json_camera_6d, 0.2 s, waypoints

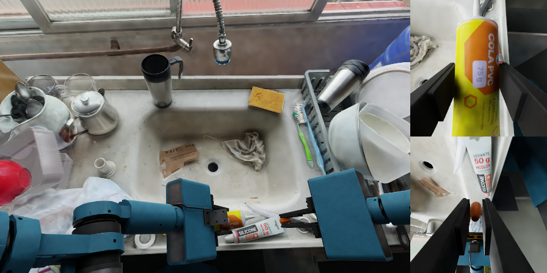R 176 178 466, -65 36 67, 4 90 -44, 12. L 42 194 504, 62 30 72, 9 89 -45, 41. Camera 615, 4 -44 -89
{"right": {"position": [0.176, 0.178, 0.466], "rotation": [0.756, 0.263, 0.599, 0.038, 0.896, -0.442], "gripper": 0.012}, "left": {"position": [0.042, 0.194, 0.504], "rotation": [0.777, -0.351, -0.523, 0.094, 0.886, -0.454], "gripper": 0.041}}

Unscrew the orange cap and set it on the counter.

{"right": {"position": [0.191, 0.192, 0.477], "rotation": [0.865, 0.194, 0.462, 0.037, 0.895, -0.444], "gripper": 0.010}, "left": {"position": [0.039, 0.199, 0.515], "rotation": [0.834, -0.341, -0.433, 0.127, 0.883, -0.452], "gripper": 0.037}}
